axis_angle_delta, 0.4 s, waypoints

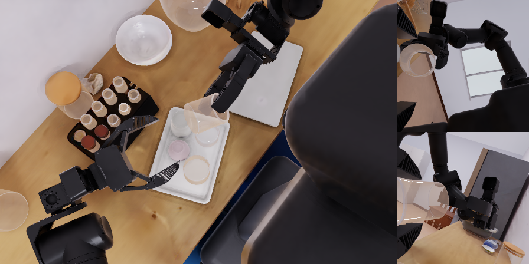R 262 -41 253, -12 99 2, 41 6 -91, 63. L 279 53 274, -41 -91 7, -90 40 -19, 85. Camera 140 150 951, 16 -20 -97, -78 -62 0

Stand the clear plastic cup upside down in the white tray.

right position: 0.3 3.1 1.2; rotation: 0.67 0.20 0.71 10.2; gripper: 4.8
left position: 0.8 0.1 1.4; rotation: -0.91 -0.04 -0.42 6.4; gripper: 8.6
